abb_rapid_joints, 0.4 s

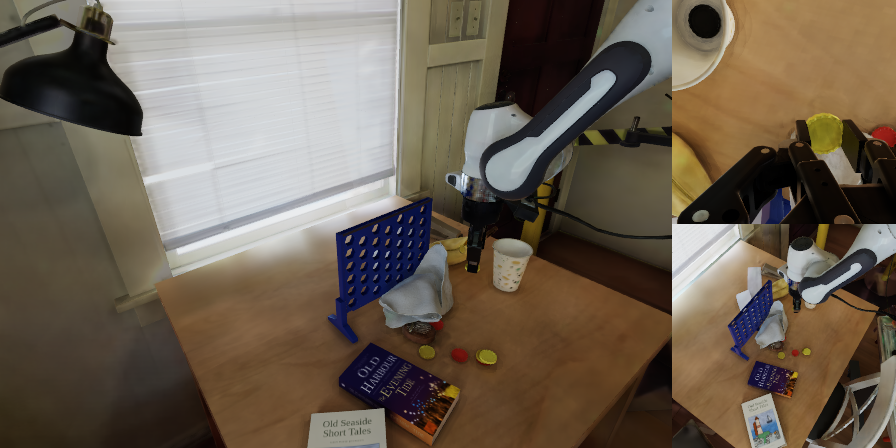R joints -32 17 8 -129 -5 145 -23, 494 -223 115, -1 1 -100, -4 100 1, 30. Camera 444 526 605, 41 -78 -47, -90 -43 -6
MoveAbsJ [-32.5,16.7,7.9,-128.7,-4.5,145.4,-22.8], vmax, fine, tool0;
g_MoveTo 30.3;

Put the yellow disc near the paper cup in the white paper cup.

MoveAbsJ [-37.9,10.4,6.0,-132.0,-2.3,143.3,-27.5], vmax, fine, tool0;
g_MoveTo 13.1;
